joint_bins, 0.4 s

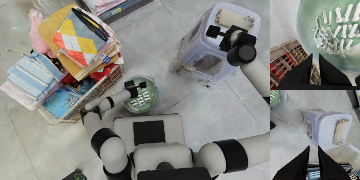R joints -67 75 -43 -121 -9 63 -81, 462 -347 600, 31 -18 -94, 81 -46 35, 23. L joints -39 27 -80 -85 12 55 -9, 406 100 134, 28 4 -96, -94 -18 -29, 18. Camera 137 86 1249, 22 -2 -98, -8 -100 0

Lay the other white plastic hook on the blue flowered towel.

114 124 114 129 134 133 132 67 133 117 131 144 122 124 125 49
